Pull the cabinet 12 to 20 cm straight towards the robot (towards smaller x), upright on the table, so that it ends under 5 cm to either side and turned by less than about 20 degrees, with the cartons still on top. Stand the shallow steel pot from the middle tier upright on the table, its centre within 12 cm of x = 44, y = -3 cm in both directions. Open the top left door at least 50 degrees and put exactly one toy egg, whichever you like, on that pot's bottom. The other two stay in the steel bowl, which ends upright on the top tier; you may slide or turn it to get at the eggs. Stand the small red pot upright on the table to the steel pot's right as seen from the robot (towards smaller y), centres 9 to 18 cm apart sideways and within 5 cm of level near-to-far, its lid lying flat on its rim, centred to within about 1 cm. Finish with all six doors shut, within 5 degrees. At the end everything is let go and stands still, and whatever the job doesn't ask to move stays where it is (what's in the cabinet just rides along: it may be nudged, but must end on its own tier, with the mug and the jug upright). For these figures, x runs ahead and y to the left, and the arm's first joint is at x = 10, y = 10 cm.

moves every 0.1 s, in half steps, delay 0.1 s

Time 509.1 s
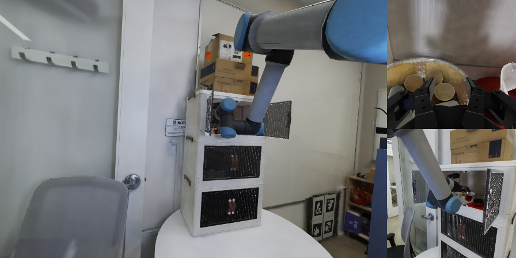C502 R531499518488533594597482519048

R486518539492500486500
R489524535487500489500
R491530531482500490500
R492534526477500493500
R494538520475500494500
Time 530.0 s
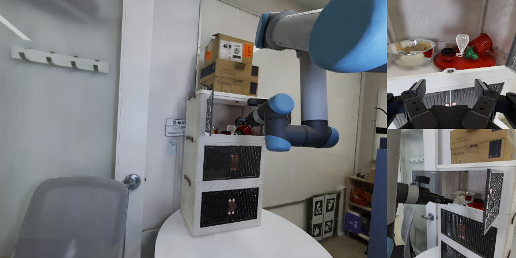C502 R564501462489527596599499512074

R475544705476484496500
R476530702477484497500
R475516693479484496500
R475504679480486498500
R477494659482488497500
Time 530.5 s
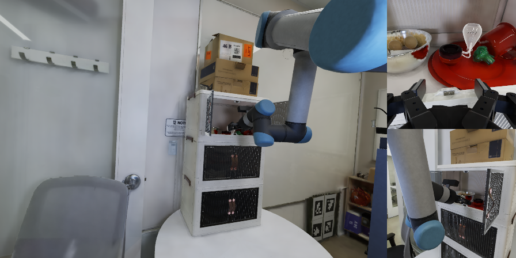C502 R561508492482539590598499520074

R480486636485488498500
R482482609487490498500
R485484579490492499500
R488488549496496500500
R490492530
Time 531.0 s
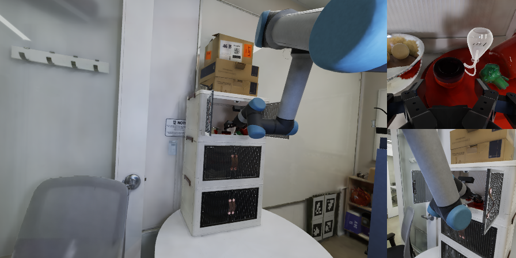C502 R559507511478546586597500525074

R493494516
R494496509
R493500504
R494502501
R496502500
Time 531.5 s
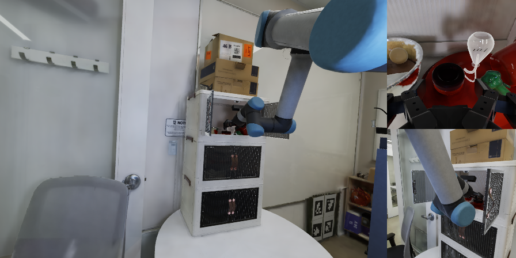C502 R559505514477546586597500525074

R497504499
R497504499
R499504498
R502504499
R502504499
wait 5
R498504508496498498500
R497506518492498498500
R493510527489498497500
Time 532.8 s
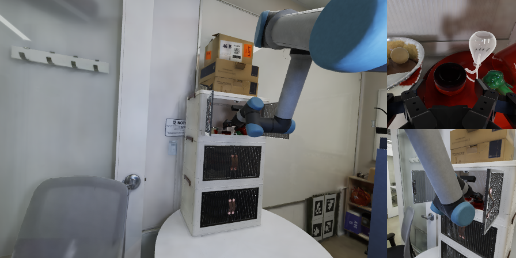C502 R558506514477547585597500526074

R492510533489498497500
R489510535489498497500
R487510536491498496500
R487512536492498498500
R488512533493498497500
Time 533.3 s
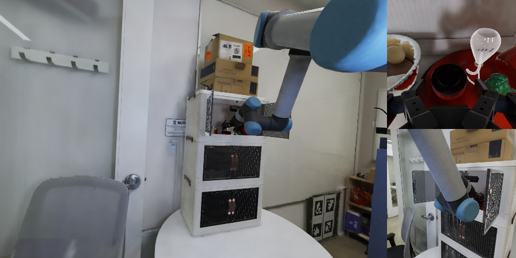C502 R557508518477552582596500526074

R488512533
R488512531
R489510528
R490510525
R491508520
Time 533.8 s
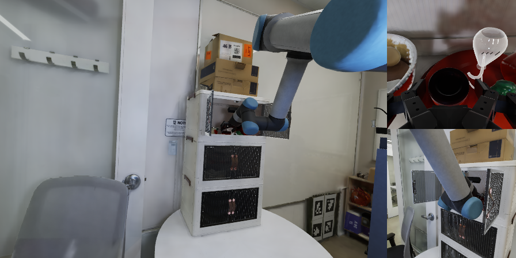C502 R556510523477555581596500527074

R492506517
R493504511
R495502508
R496500505500498500460
R495498503500498500460
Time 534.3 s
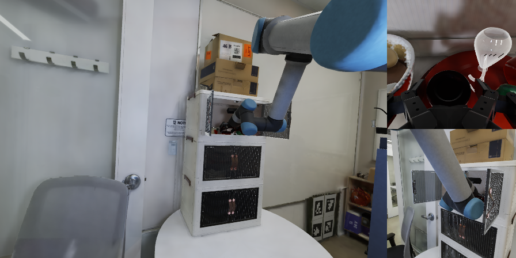C502 R555511525477555581596500527074

R496498500500498500460
R496498500
R497498499500500500460
R497498499500500500460
R500498500500500500460
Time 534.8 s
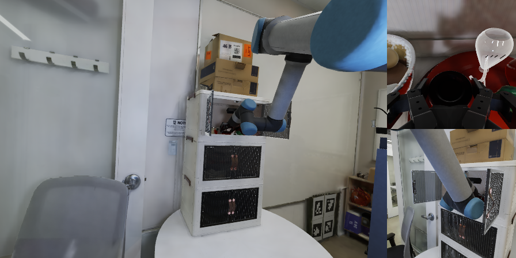C502 R555511526477555580596500528063

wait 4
R502488499
R502476499
R502466499503500501490
R502458499507500503490
R502452496518502506490
R503450493527502507490
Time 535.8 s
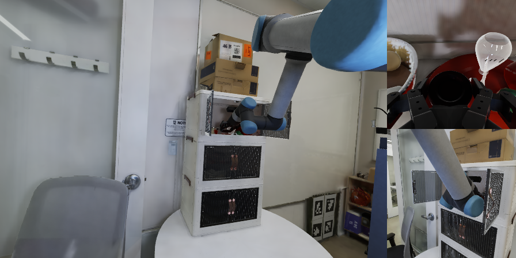C502 R554508525477554581596500528063

R504448488538504509490
R505450485545504512490
R506466487537504510490
R505480490526502508490
R505492492515502505490
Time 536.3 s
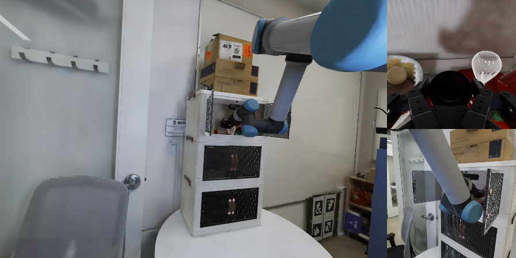C502 R555501524476537590596500526063

R504498495507500503490
R505502497
R503504498
R503506498
R502506499
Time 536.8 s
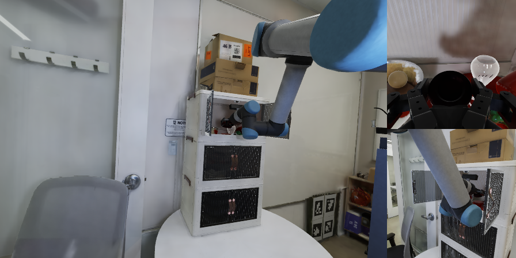C502 R555499524475533591596500526063

R502504499
hold
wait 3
R506502494500502500490
R526506477502506499490
R555514448503512501490
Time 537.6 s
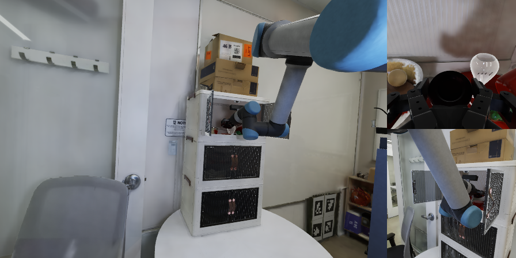C502 R555500523475533591597500526063

R588518414504520500490
R619516376507526500490
R643510338509534499490
R657498304510538501490
R623492341509532499490
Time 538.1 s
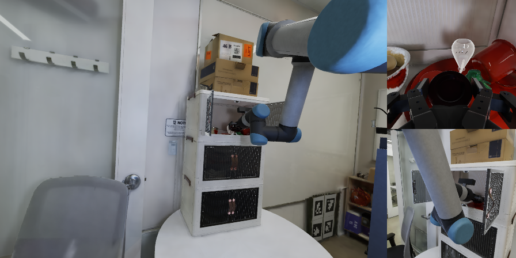C502 R569505509485532594599500516063

R622478320509534499490
R619464303509536499490
R622448281512538500490
R594450323509530499490
R586440319509530499490
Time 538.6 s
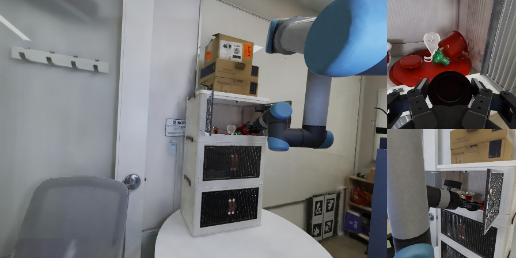C502 R588503480503528596600500497063

R576432325509530499490
R568426327509530499490
R557426344509528499490
R543436378507522500490
R528452420506514499490
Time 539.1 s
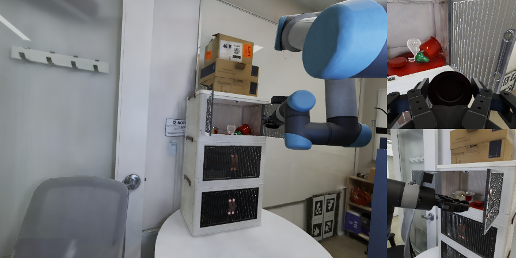C502 R599495453517525595598500482063

R517468455504508500490
R510480478
R505486490
R502488496
R502490499
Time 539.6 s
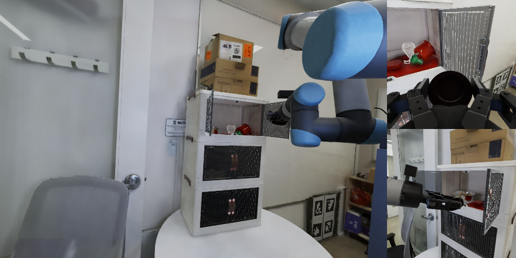C502 R602491446521523595598500478063

R503492501
R501494502
hold
hold
hold
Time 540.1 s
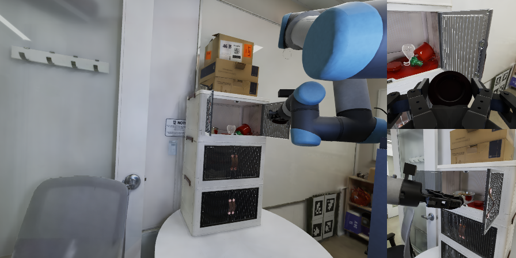C502 R602490446522522595597500478063

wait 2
R500508504
R504528514498502504490
R508558533492506507490
R514598550489510513490
R517642570486514516490
R519684585482518520490
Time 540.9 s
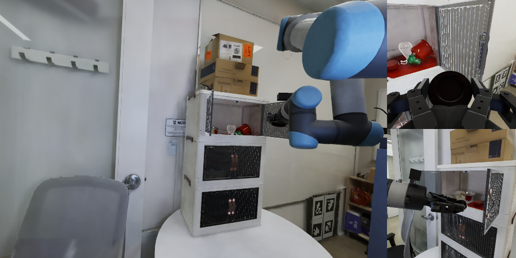C502 R604495449523524594597502475063

R518724595480524524490
R514760599478528525490
R508710575482522520490
R501732572481524519490
R495754564478528518490
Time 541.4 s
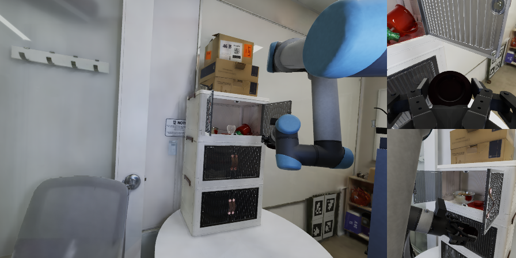C502 R606526463531536588593510464063

R494708548483522515490
R489738544481526514490
R481764535481530514490
R483716522483524510490
R477742512482528509490
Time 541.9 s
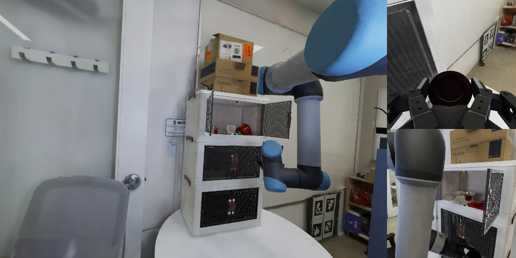C502 R606560472538547580586514450063

R473760498481530507490
R477710493484526505490
R473728479483528503490
R468736463484530500490
R465752446485532498490
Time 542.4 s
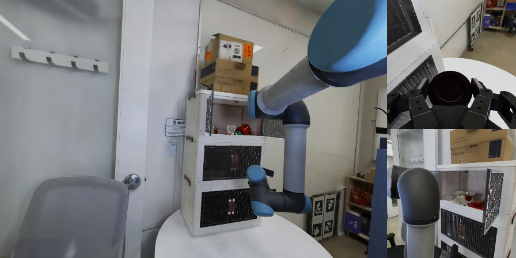C502 R602594473548554569577512437063

R473700451489526497490
R471696438490526495490
R474684427490524492490
R475682417492524491490
R475672410491524489490
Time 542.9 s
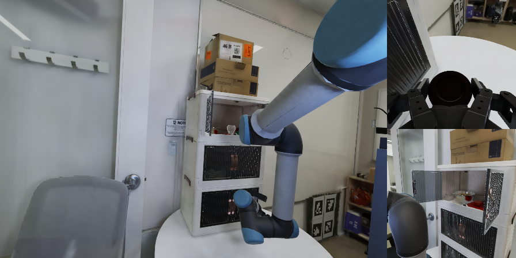C502 R598625466558557558567507426063

R479654408493522488490
R483630414495518489490
R488602426497514490490
R492574441498510492490
R496548458497506495490
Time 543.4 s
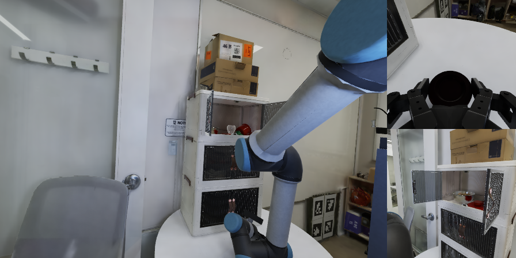C502 R595646455567555550559502419063

R497530472
R497518480
R499512487
R500510488
R500510488
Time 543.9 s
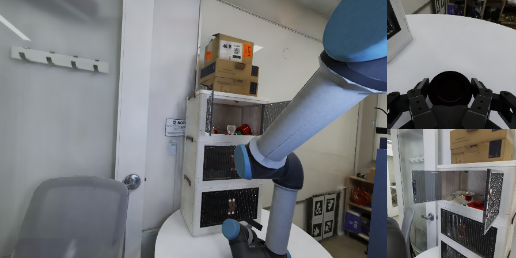C502 R594649452569554548557500418063

R501508490
R500506493
R500504496
hold
hold
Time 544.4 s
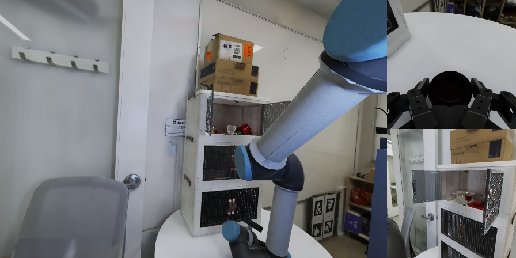C502 R594651450569555548557499418063

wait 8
R501506502
R501516502
R501520502
R502524499
R501522497
R502522496
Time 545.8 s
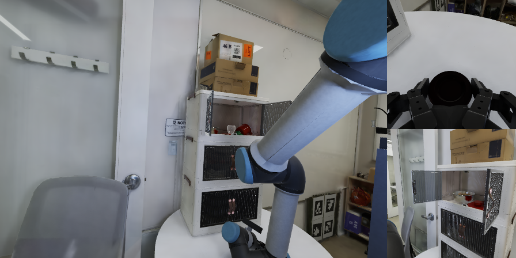C502 R594652451569554548557500418063

R502518496
R501518495
R501514495
R501512495
R501508495500500500514
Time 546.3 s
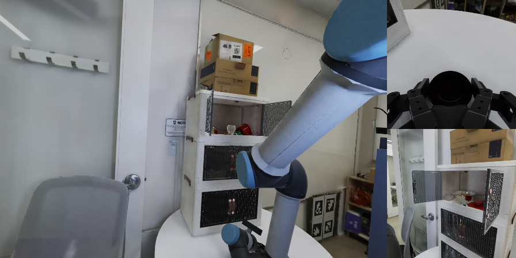C502 R594655451569554548557500418063

R501506495500500500511
R501506495500500500511
R501504495500500500511
R502504496500500500511
R501502497
